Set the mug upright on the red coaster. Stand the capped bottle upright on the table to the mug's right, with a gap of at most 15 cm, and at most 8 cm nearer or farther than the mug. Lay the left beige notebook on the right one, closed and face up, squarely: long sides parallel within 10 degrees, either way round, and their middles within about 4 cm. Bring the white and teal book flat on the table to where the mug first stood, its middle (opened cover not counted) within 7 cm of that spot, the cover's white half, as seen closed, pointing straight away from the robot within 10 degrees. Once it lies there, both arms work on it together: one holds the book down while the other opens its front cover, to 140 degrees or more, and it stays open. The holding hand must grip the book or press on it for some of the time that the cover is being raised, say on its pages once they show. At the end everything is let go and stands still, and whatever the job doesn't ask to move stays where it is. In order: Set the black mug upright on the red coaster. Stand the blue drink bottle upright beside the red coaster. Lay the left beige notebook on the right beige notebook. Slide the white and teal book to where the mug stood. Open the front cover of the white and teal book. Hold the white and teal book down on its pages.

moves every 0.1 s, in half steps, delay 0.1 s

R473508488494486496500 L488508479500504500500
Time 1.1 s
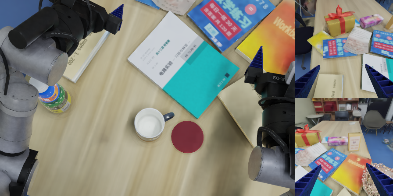C578 R583696318518526595598499481104e552692190 L479695352540555574587502452103e429689251

R445514475487474494500 L477518457498508501500
R456514477490480495500 L476516466498506501500e440502481
R454512478490478495500e552482473 L477514465499508503500e432498481
R441516472487472492500e564476471 L475518454499510503500
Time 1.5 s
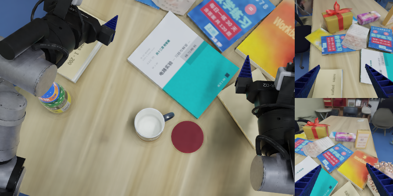C578 R574698314506532595600496496104e558691186 L476697346543555571585501448103e422690247

R456512477489480493500 L481516462500506500500
R454514478490478495500 L477514465501506502500
R441518472487472492500 L474516456499510503500e447494463
R456514477489480493500 L476514466498508501500e454492471
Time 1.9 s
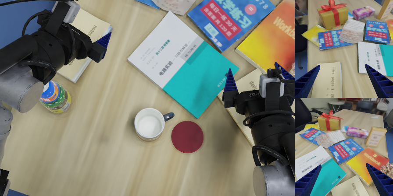C578 R563701309491540591599491514104e567687182 L472701337547556568582502442103e414690240

R454512478490478495500 L476512466498506501500
R443516471487472494500 L472512457500508500500
R457510479489478493500 L476510466501506502500
R455512480489478493500 L472508467499506503500
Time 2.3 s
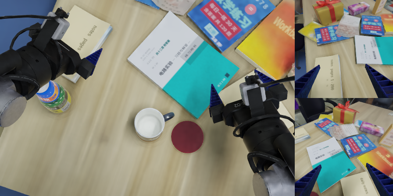C578 R553704304477548585594489531104e574683182 L467703329551557565578501438103e405689233

R442516474487472494500 L469504460498510501500
R457512479490478495500 L471504470498506501500
R459512478492478494500 L471500470501506502500
R445518470489472491500 L465498461501510502500
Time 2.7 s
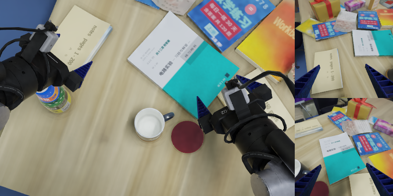C578 R544707299466555576587489548104e578680184 L462704322554558561574501433103e399686226

R456516477489480493500 L469502471499506503500
R457514479490478495500 L467498473498506501500
R445520470487472494500 L463492462500510500500
R461516478490480495500 L464494475
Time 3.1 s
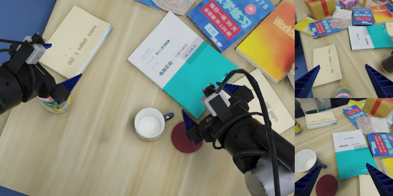C578 R533711294456563564577490563104e581678189 L456704315558558557570500428103e393683220

R460516476490478495500 L466492474499506503500
R451524468487472492500 L460488465498510501500
R461518478492478494500 L464492475499506503500
R461516480492480494500 L466492476499504503500
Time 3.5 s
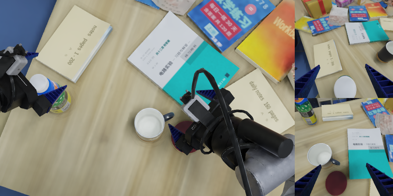C578 R524715288449570550564492576104e582677195 L449702309561559553566500425103e387677214

R455518475487478494500 L467488471500508500500
R456516477490478495500 L465492472499506503500
R477510489495488498500 L476498487
R482508489495490498500 L483496489500504500500
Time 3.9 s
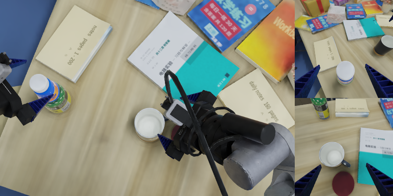C578 R517718283445575538553496585104e581676201 L443700304562560550563500422103e383673209

R478508486495488498500 L484496484
R476508487495488498500 L480498486499502503500
R482508491495492498500 L485498488
R485504493497494499500 L489496491500504500500
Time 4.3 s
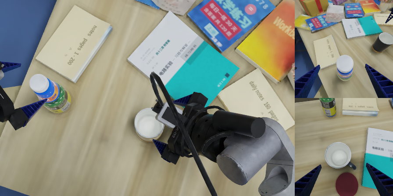C578 R513720281444577531546498589104e580676204 L440699301563560549561500420103e382672206

R487504492497494499500 L490498491
R487504492497492499500 L487498492
R485504494497492499500 L489498491499502503500
R487506494497494499500 L491498493
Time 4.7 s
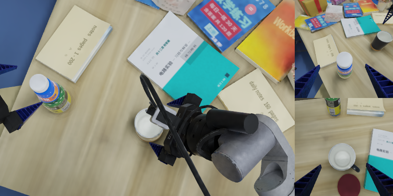C578 R510721280444578527542499591104e579676206 L438699299564560547559500419103e382670205

R492502496 L494500496
hold
hold
hold
